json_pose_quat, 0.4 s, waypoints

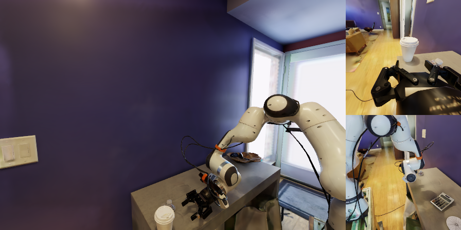R 524 260 80, 35 88 -32, 93 -36 1, 88. Camera 135 740 636, 70 -71 -13, -71 -70 -1
{"arm": {"position": [0.524, 0.260, 0.080], "rotation": [0.327, -0.667, -0.461, -0.485], "gripper": 0.088}}

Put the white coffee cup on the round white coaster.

{"arm": {"position": [0.557, 0.341, 0.049], "rotation": [0.333, -0.670, -0.454, -0.485]}}
